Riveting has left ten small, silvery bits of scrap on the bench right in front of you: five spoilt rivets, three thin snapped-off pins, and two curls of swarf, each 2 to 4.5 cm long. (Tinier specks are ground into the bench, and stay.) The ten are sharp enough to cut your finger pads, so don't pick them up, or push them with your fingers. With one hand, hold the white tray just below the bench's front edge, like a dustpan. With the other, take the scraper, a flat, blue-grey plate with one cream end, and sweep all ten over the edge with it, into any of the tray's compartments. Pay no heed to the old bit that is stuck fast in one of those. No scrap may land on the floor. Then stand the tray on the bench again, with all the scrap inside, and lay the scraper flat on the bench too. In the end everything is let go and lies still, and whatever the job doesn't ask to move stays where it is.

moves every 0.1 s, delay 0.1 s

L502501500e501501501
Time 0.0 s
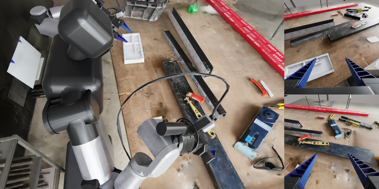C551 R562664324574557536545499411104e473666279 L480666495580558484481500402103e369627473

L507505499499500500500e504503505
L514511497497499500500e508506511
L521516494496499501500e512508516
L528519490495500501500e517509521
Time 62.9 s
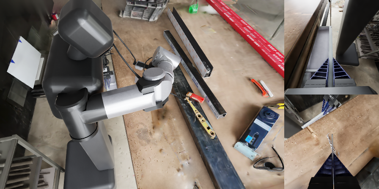C551 R503705436461587531546488588004e511623353 L440739449523560424404500470014e415629503

R511501504498518502500
R511501504498518501500
R511500505498518501500
R510501504498518501500
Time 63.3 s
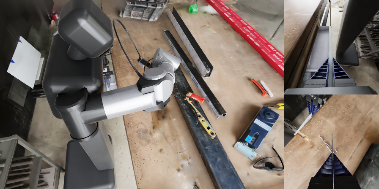C551 R508706438469587539568492573004e511621352 L440739449523560424404500470014e415629503

R511501505498518501500
R511501504498518501500
R512501504498518501500
R511501504498518501500
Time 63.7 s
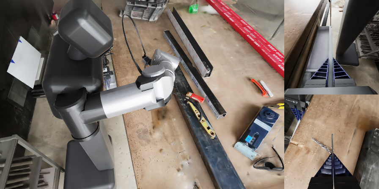C551 R512706440477587544584495554004e511618352 L440739449523560424404500470014e415629503

R511501505498518501500
R510501505498517501500
R510502504498517501500
R510503504498516501500e498500505
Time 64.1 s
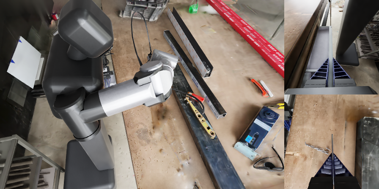C551 R516706442487588546596499529004e510615353 L440739449523560424404500470014e415629503

R506507503499510501500e500507502
R501510503500505501500
R501512501
R501513500
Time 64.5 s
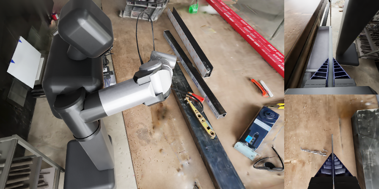C551 R518709443492588546599500516004e510616355 L440739449523560424404500470014e415629503

R494509499
R486504498500500501500
R481503496499499502500e502502495
R483503495e503504495
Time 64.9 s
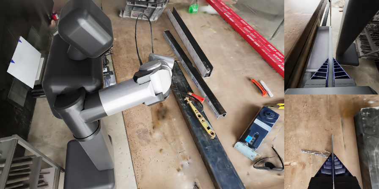C551 R516711443492588547599500516004e510616355 L440739449523560424404500470014e415629503

R481503496499499503500
R480503496499499503500
R481502495
R481503495499499501500
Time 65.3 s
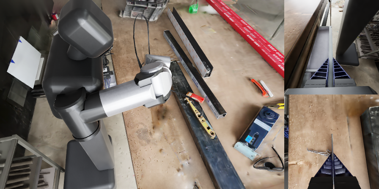C551 R509711442490588547599503516004e510617354 L440739449523560424404500470014e415629503

R482503495499498501500
R483503495499499502500
R483503495e501502498
R483503495498499501500e501503498
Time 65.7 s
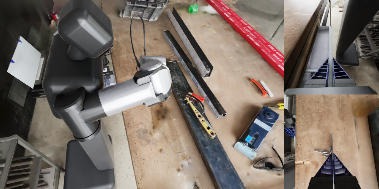C551 R502711441488588546598505517004e510615353 L440739449523560424404500470014e415629503

R480502495499499502500
R480502496499499502500
R481503495499499502500
R483503496
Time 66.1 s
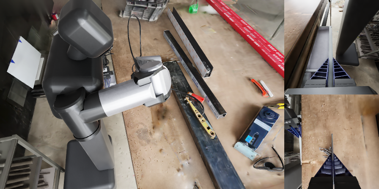C551 R495711440485588546598507517004e510615353 L440739449523560424404500470014e415629503

R482503495499499502500
R481503495e501504500
R481502495499499502500e501505500
R480502495499499503500
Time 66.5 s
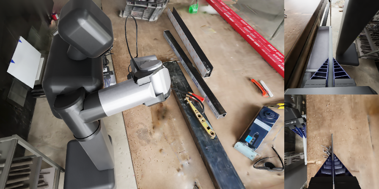C551 R489711439484588546598509518004e510614353 L440739449523560424404500470014e415629503

R482502495
R482502496499499501500
R481503496499498501500e499504503
R482503496499499502500e500506502
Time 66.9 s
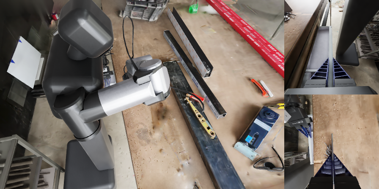C551 R482711438482587545598511519004e510614354 L440739449523560424404500470014e415629503

R480502496499499503500
R480503495
R482503496499498502500
R485503496498497502500
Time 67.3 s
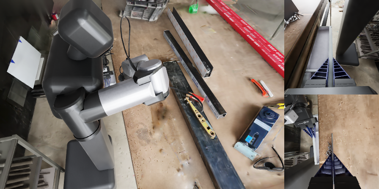C551 R475711437478587545597514520004e510615355 L440739449523560424404500470014e415629503

R486503496498498502500
R486503496499498502500e501509501
R486503496499497502500e501510500
R485503496498497502500
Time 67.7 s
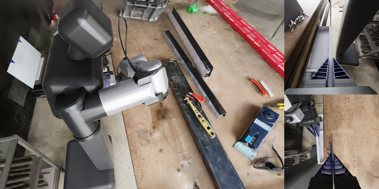C551 R471711436476587543596516523004e509616355 L440739449523560424404500470014e415629503

R485503496498497502500
R486503496499497502500
R487503496
R487502496
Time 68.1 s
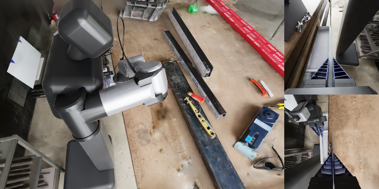C551 R467712436472586542595518525004e509617356 L440739449523560424404500470014e415629503

R488502496
R488502496
R488502496
R489502496
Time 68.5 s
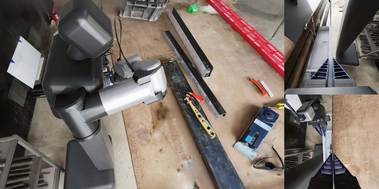C551 R462712435472586542595519526004e509616357 L440739449523560424404500470014e415629503

R498488498e502498496
R506474500e504494490
R506479503
R501493501
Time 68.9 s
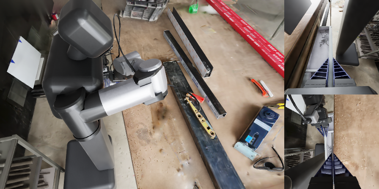C551 R462705435472586541595519526004e509615355 L440739449523560424404500470014e415629503

hold
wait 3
R512502491503497495500
R524503482505494490500
R520504482504495492500
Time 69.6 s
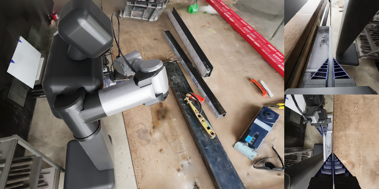C551 R466705432475587543595513530004e510613353 L440739449523560424404500470014e415629503

R518504483504495493500
R524504480506494490500
R520504483504495492500e507503476
R517504482504495493500e507507474
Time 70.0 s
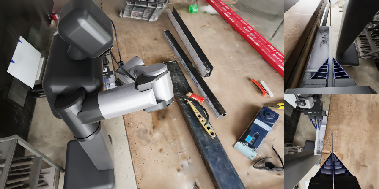C551 R475707425483586548593498538004e513610344 L440739449523560424404500470014e415629503

R524503481506494491500
R519504482504496493500
R518505482504495493500
R523505479506493490500
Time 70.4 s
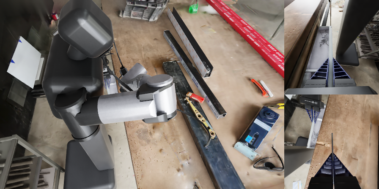C551 R484707419489584553588484544004e515612333 L440739449523560424404500470014e415629503

R519505482504496493500e502515467
R516504482504495493500e500518466
R523503481506494491500
R519504483504496493500
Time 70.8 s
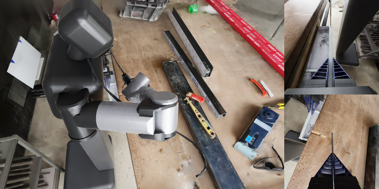C551 R495708411497580560579466550004e515617317 L440739449523560424404500470014e415629503

R518505483504496493500
R523504481506493490500e490515459
R519506481504496493500e490515465
R518504484505496494500
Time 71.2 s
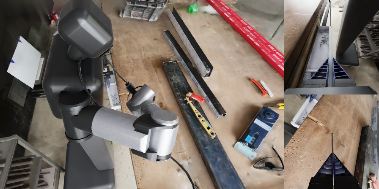C551 R503710404501577564571454554004e512620305 L440739449523560424404500470014e415629503

R523502482507493490500
R522506481504497492500e487509472
R520507482504497493500
R524504482506494491500
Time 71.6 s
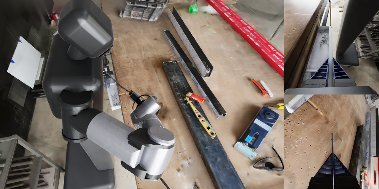C551 R511710398505570571559440555004e507624293 L440739449523560424404500470014e415629503

R520510484503497494500
R507513493e495514492
R498509497500500500514e495513494
R496505496500501500513
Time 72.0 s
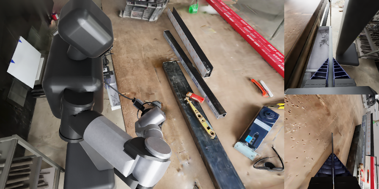C551 R516713394506568573554436555006e504626288 L440739449523560424404500470014e415629503

R494503494500500500514
R492502493500500501506
R492502492500500501510
R492502492500500500507
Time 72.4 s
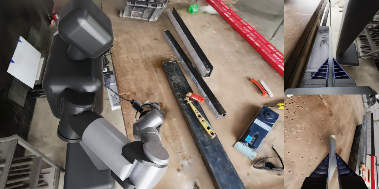C551 R513714391506568573554436555024e502628285 L440739449523560424404500470014e415629503

R491501492
R490501491
R490501491
R492501492
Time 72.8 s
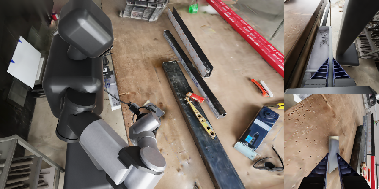C551 R510715388507568573554436555028e499628282 L440739449523560424404500470014e415629503

R493501493
R496501496
R497500497
R496500497
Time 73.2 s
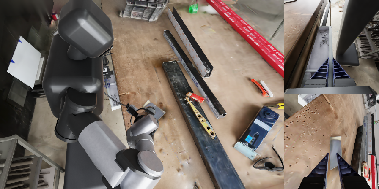C551 R508715386507568573554436554028e497628280 L440739449523560424404500470014e415629503

R495501495
R495501495
R496501496
R497500498
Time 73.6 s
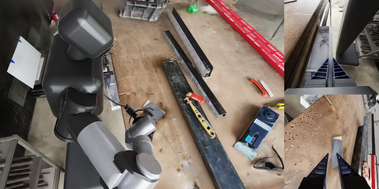C551 R507715384507568573554436555028e496628278 L440739449523560424404500470014e415629503

hold
hold
hold
hold
R499487493500500500516
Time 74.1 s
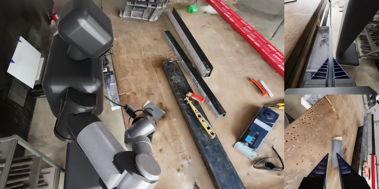C551 R506715384507568573554436554028e495627277 L440739449523560424404500470014e415629503

R499474487500500500516
R499467485500500500525
R498467485500500500518
R499481492500499500510
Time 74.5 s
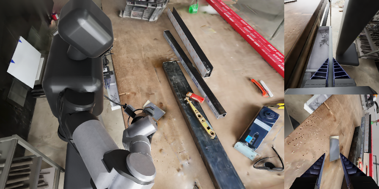C551 R506703378507568573554436554059e491617274 L440739449523560424404500470014e415629503

R499494499e495498496
Re497505497
hold
hold
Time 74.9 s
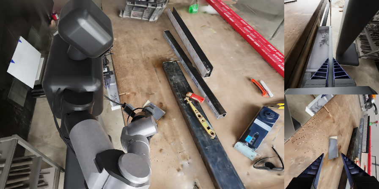C551 R506701378506568573553436555060e489614273 L440739449523560424404500470014e415629503

hold
L494500500
L488500500
L483500500500501500490
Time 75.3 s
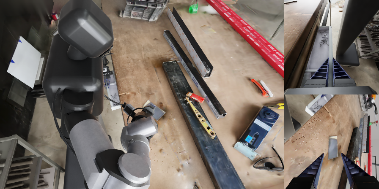C551 R506701378506568573554436555060e489614273 L439739448524560424404500470014e415629503

L483501502501502500490
L483502503
L482502503
L482502504501501501490
